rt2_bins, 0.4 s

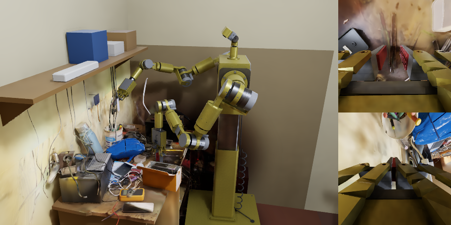R 758 -58 299, 46 61 -65, -81 58 -3, 0. L 413 180 31, 0 0 -100, 74 -67 0, 29. Camera 126 1768 928, 13 -93 -34, -99 -14 0

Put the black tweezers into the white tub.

0 128 128 128 128 128 128 255 128 128 126 128 128 128 163
